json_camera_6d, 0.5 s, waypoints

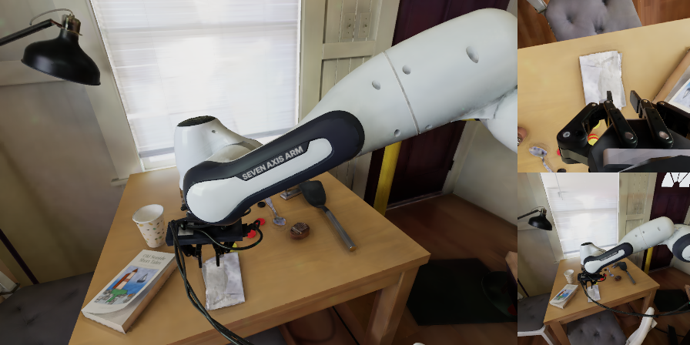R -119 213 580, -2 89 46, -99 4 -14, 36. Camera 536, -6 -88 -47
{"arm": {"position": [-0.119, 0.213, 0.580], "rotation": [0.141, 0.456, -0.879, -0.990, 0.045, -0.135], "gripper": 0.036}}

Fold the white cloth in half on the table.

{"arm": {"position": [-0.094, 0.190, 0.570], "rotation": [0.162, 0.453, -0.877, -0.987, 0.074, -0.144], "gripper": 0.036}}
